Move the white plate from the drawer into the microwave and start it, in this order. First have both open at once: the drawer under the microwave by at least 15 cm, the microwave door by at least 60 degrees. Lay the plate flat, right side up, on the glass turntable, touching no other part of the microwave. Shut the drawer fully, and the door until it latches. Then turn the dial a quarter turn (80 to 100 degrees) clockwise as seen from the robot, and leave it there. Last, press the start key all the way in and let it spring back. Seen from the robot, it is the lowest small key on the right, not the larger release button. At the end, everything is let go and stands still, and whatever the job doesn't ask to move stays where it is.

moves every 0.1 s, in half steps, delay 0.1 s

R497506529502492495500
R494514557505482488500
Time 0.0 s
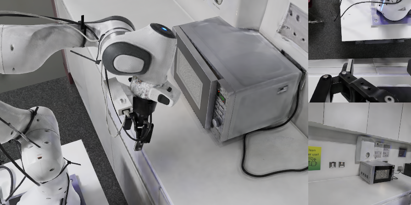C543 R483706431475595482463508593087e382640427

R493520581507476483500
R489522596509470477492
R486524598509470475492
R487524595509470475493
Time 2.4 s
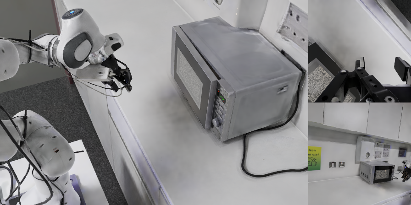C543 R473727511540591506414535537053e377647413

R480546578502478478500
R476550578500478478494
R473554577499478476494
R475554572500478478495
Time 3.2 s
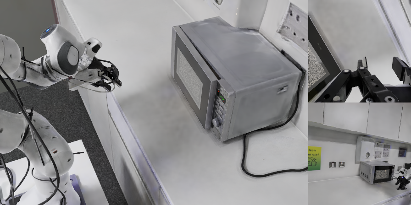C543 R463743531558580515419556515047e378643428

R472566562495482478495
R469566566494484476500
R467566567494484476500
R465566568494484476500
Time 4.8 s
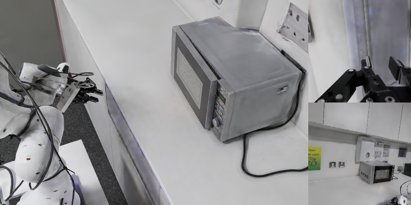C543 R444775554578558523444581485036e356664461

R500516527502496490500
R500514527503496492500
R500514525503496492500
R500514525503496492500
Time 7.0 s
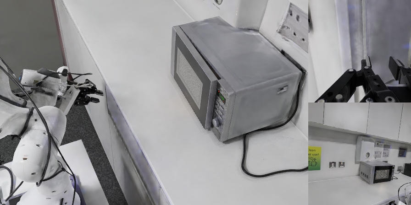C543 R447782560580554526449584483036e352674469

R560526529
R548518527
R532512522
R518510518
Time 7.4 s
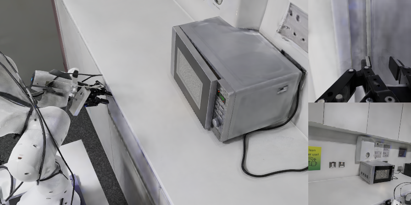C543 R455786563580554525449584483036e353679476

R508512511
R503514510
R501518506
R501520506
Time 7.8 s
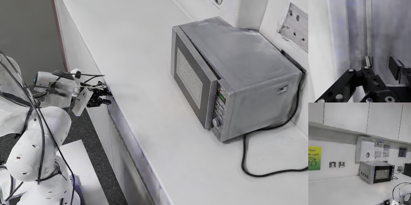C543 R456788563581553526449585483036e353682479

R501518506
R501518506
R498518505
R497520504
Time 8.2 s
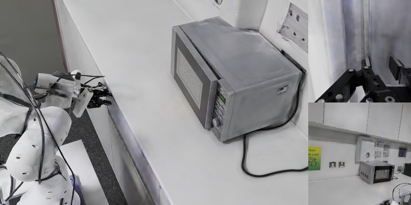C543 R457789564581553526450585483036e352684479

R495522503
R492524502
R485524497
R477526494
R465524489
R453524484
R431524475
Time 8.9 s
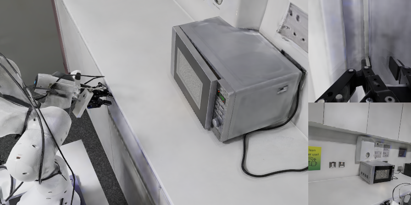C543 R456789564581552526451585483036e352684478

R410522466
R390522458
R378522453499500507500
R373522451500500509500
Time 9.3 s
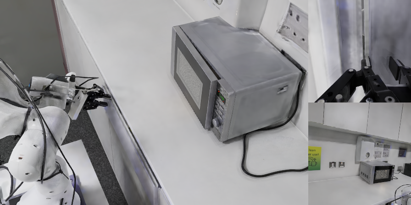C543 R450789561583549526454587484036e349683472

R372522450499500512500
R375522450498500513500
R376522452498500514500
R378522453497502515500
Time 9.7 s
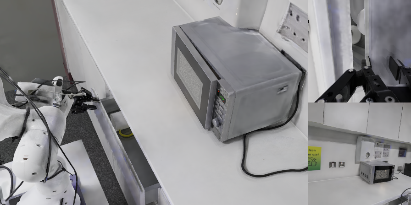C543 R437789556584547527455588485036e347680463

R378520453497502515500
R401520462497502515500e512456458
R405520464497500515500e511460460
R410520466496500513500
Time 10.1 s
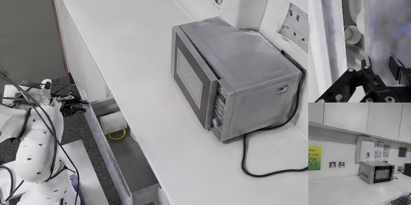C543 R427789551584548527454588485036e346676457

R414520466495500512500
R426520471495500512500
R429520472496500513500
R432520474496500513500
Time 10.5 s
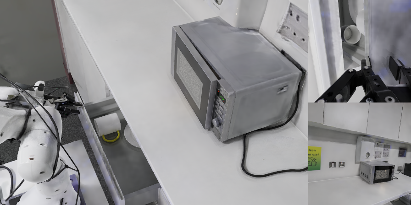C543 R422789549583548527454588485036e346675453

R435520475498502513500
R435520475498502513500
R435520475497502511500
R435520475497500511500
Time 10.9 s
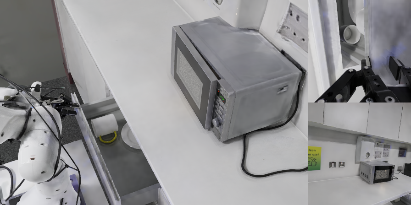C543 R419789548583548527454588485036e347674451

R436520477495500512500
R441520477496500513500
R447520480496502513500
R450520483496502513500
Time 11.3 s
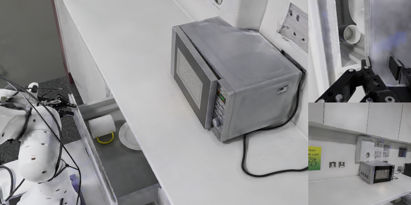C543 R417789547583548527454588485036e347673450

R455520483497502511500
R456520485497502511500
R456520485497502511500
R456520485497502511500
R456520485497502511500
R456520485497502511500
R456520485497502511500
R456520485497502511500
R456520485497502511500
R456520485497502511500
R456520485497502511500
R500500500500500500500
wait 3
R496472497
R493444495
R505412488497500504500
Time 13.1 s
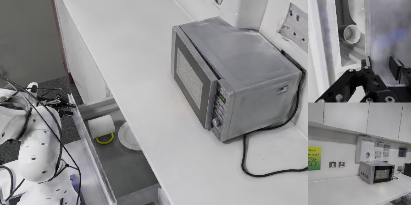C543 R416787548583548528454588486036e348671448

R518392475494500505500
R548384454489502513500
R573382441484502517500
R588390431478502523500
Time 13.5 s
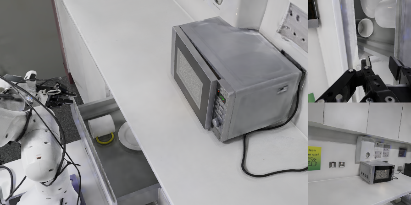C543 R421768550582547532453588489036e353663440

R589406424475500526500
R583418425475498529505
R580426429476496528505
R578426437478494527507
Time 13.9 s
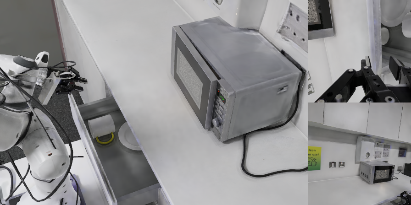C543 R435748544577557528444582486041e367650429

R579422440479494525500
R581420444481494524500
R583416443482494521500
R587418438481496519500
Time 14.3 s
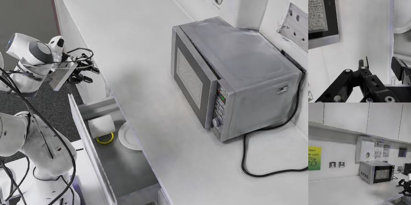C543 R449732540569567527435574482043e378645417

R588424436482496518500
R590432435482496518506
R591438437482496518506e546498454
R585452442482494516507e546494467
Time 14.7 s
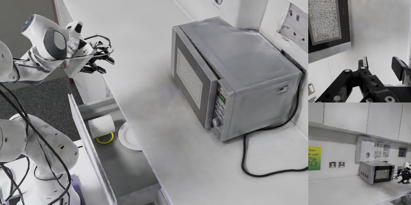C543 R464717533565572526431569480050e383645409

R576466447482494516500
R566478454482494516500
R567486456482494514500
R568488458482494514500
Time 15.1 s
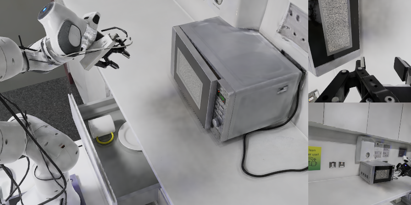C543 R477708527561575525428565478052e387645406

R568494458482494514500
R574498457482494514500
R580502458482494514500
R584504458482494514500
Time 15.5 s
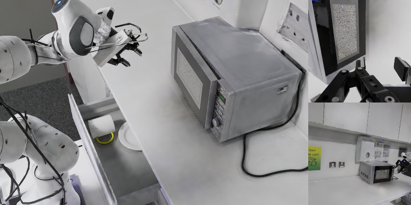C543 R488702522558578525426563477052e390644405

R589508458481494512507
R590512457481494512507
R591514459481494512505
R567520469483494511500
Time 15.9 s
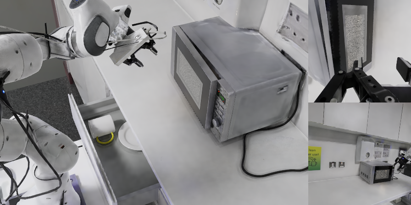C543 R501698516555580524424560475059e393642406

R566520470483494511500
R570520470483494511500
R581516465484494513500
R564522471486494512500
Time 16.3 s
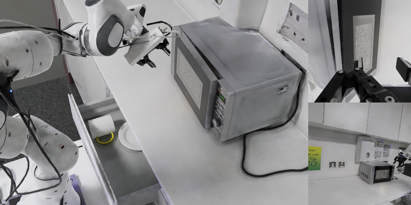C543 R511696512554581523424559474058e397640409

R566522470486494512500
R567522472486492512500
R573520471487492514500
R559522478487492514500
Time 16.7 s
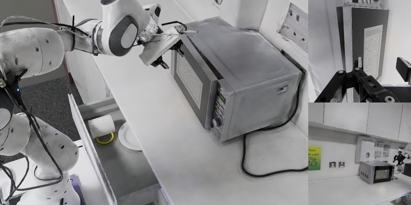C543 R522693507553582522423558473058e402638411

R552524482487492514507
R542526489487492514507
R536528490487492514505
R530530493490492515500
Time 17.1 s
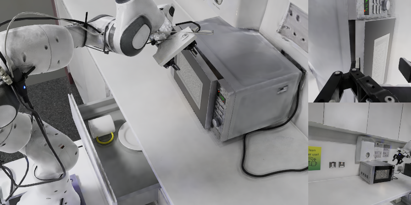C543 R530691504553582522423557472065e405637414

R522532495490492515500
R515532499490492515500
R512532501489492513500
R510532502489492513500
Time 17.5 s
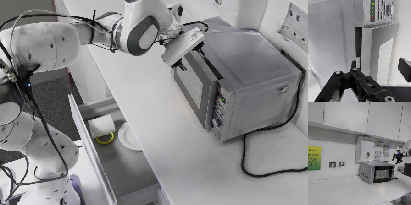C543 R535690502552583521422556472064e408636416

R509534500489492513500
R509534500490492515500
R504536503491492514500
R498536505491492514500
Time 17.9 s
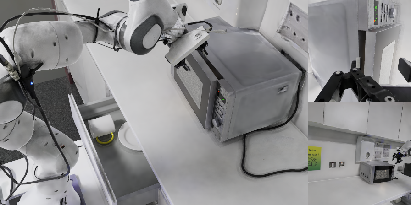C543 R537690501552583521422556471064e409635417

R492536506490492512500
R490538507490492512500
R489538506490492512500
R489538506490492512500
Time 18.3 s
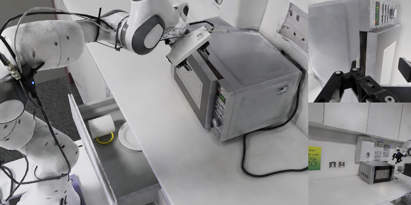C543 R537691501551584520422555470064e410635417

R492532506492492511500
R497520506495496507500
R499508503
hold
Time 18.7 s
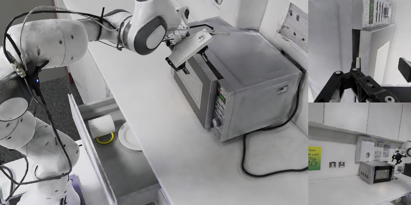C543 R536695502546587519420550466064e411635418

hold
R499498498
hold
hold
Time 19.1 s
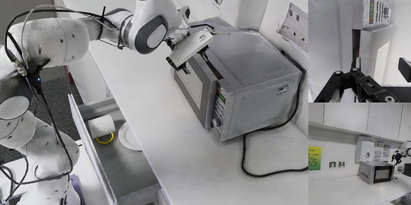C543 R537695502546587519420550466064e413634419

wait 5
R511514499500502504500e513496511
R541548501497504515500e547488547
R571578501492508524500e579484585
R581584505488508524500e589484600
R570560509488506515500e571488587
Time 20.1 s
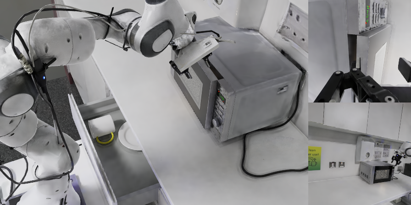C543 R541702500538591518415542469064e417633423

R548532513489502506500
R526508511492500502500
R513498507
R508494503
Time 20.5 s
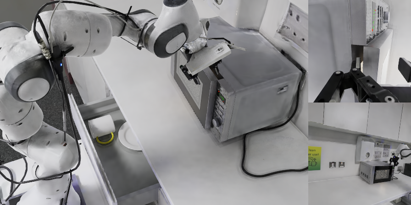C543 R546707502535593513413538468064e423632431

R507496501
R505500502
R505504502
R504504503
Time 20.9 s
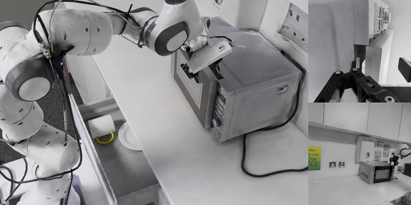C543 R547706502535593513413538468064e423632431

hold
hold
hold
R499506498
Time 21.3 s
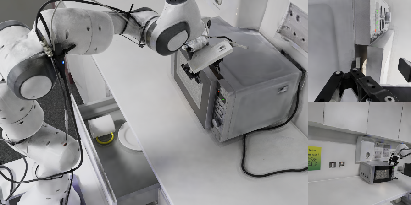C543 R547706502535593512413537467064e424632432

R497512499
R497518499
R497522499
R496526500
R496530502
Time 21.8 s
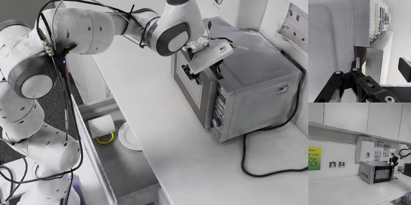C543 R548708502534593511413536467064e424632433

R495536503
R495538503
R478540496505504497500
R460538492504510498500
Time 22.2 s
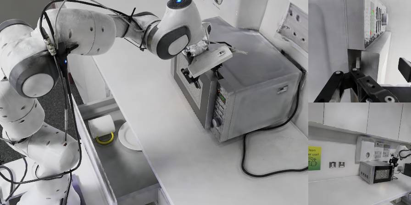C543 R547713501533594511412535467064e424632433

R431528484504516503500
R410514479501520506500
R407502477499518507500
R396496478498520510500
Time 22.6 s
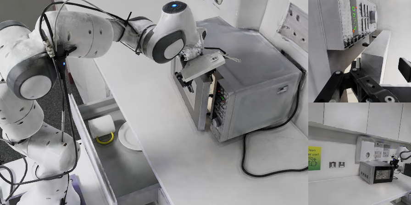C543 R539717501529595508409530472064e422632431

R390494481498522513500
R387494482498524513500
R386494490498526513500
R386496494498526513500
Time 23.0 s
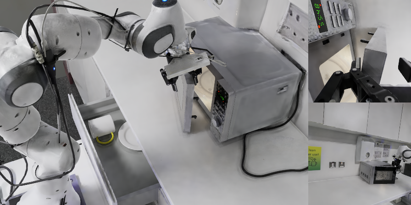C543 R525716500521598505404522480064e417633425

R386496499498526513500
R387498507498526513505
R388500514499526512505
R391500516501526511500
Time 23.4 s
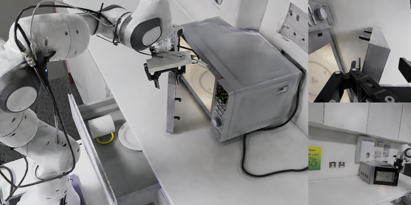C543 R509715503513599501401513489069e413634422

R396502521501528506500
R397504527501528502500
R399504528501528497500
R400506534501528497500
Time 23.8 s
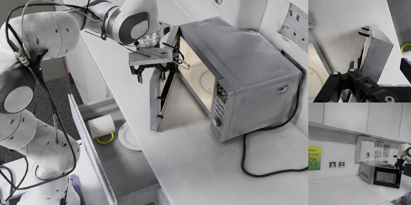C543 R496714508509600499400509500069e410634420

R402506538500528496500
R408506539500526496500
R411508542500528496506
R412508544502528495506
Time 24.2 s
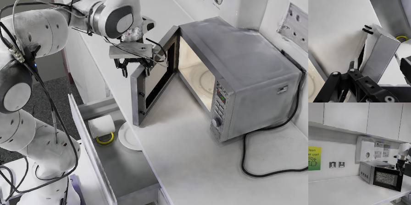C543 R483714515509600498401509510070e407635420

R418508541502528495505
R421506544500528496500
R422506545500528496500
R428508547498528496500
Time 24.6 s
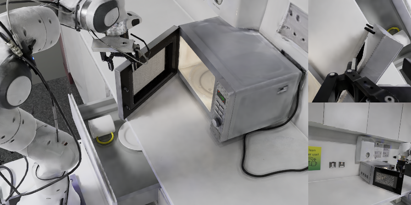C543 R471715523509600498402509520075e406634421

R431508554498528496500
R436506563498530496500
R441506565496528497500
R444506570496530497500
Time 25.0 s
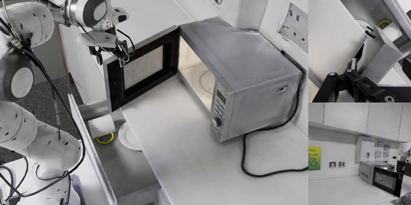C543 R460715532509600498405509530075e406634425

R447506575497530499500
R453506574497528499500
R456506580497528499500
R459504585496530497500
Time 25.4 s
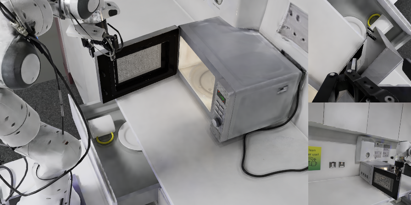C543 R453715543509600497409509540075e409633432

R462504583496528497500
R466500586496528497500
R470498586496528497500
R482454561496522497500
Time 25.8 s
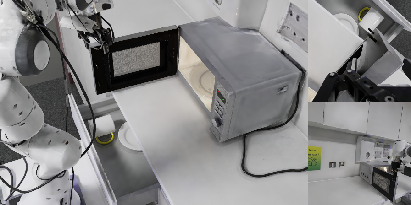C543 R446715555508600496413509549075e412632441

R493412538496516497500
R479386495495510491500
R459378461495506487500
R476428433495496482482
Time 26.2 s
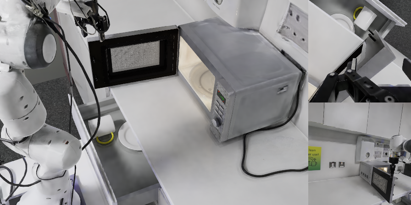C543 R443702558507600494415509551075e413632444

R507474418496486479482
R542514408495480478484
R549530420494482480494
R557538418496480479500
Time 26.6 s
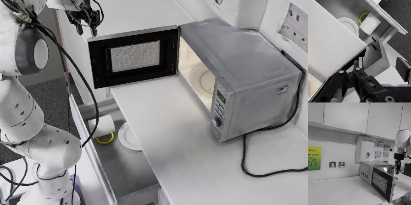C543 R442698549513599491411515543057e410632437

R560538421500476478500
R563540417501472477500
R553534429503476480500
R547530435503478480500
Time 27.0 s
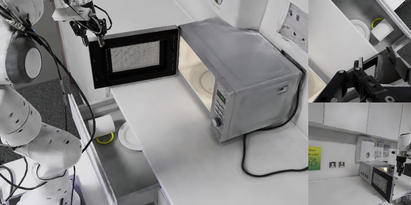C543 R449702539519598490407521532057e407633430

R542526442504480482500
R538524448504482482500
R535522455504484482500
R531520461505488484500
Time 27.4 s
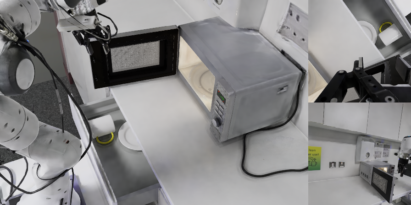C543 R453705533523597492406525523057e405634423

R528518467505490484500
R526516473504490487500
R525514475504492487500
R525514475504492487500
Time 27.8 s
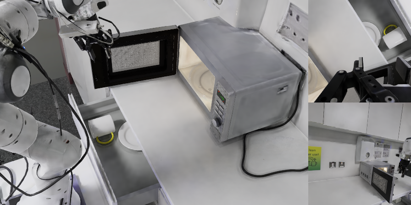C543 R455706529526596493405527519057e403635419

R525514475504492487500
R523512479505494488500
R519508485505496488500
R517506489505496488500
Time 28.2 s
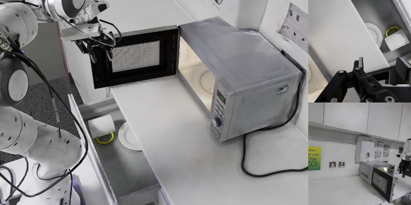C543 R456707527527596493405528516057e403636418

R517506493505498488500
R517506493506498490500
R517506493504498491500
R512506494504500491500
